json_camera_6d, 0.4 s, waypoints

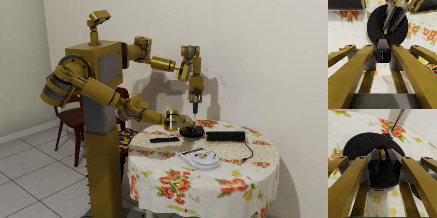R 174 121 2072, 35 27 90, 93 -23 -29, 15. L 194 12 2078, 0 94 35, -100 0 -1, 0. Camera 875, 0 -94 -34
{"right": {"position": [0.174, 0.121, 2.072], "rotation": [-0.131, -0.936, 0.328, 0.927, -0.233, -0.294], "gripper": 0.015}, "left": {"position": [0.194, 0.012, 2.078], "rotation": [0.008, 0.350, -0.937, -1.000, 0.003, -0.008], "gripper": 0.000}}

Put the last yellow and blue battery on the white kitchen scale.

{"right": {"position": [0.174, 0.120, 2.073], "rotation": [-0.140, -0.933, 0.330, 0.924, -0.243, -0.294], "gripper": 0.001}, "left": {"position": [0.194, 0.012, 2.078], "rotation": [0.008, 0.350, -0.937, -1.000, 0.002, -0.007], "gripper": 0.000}}
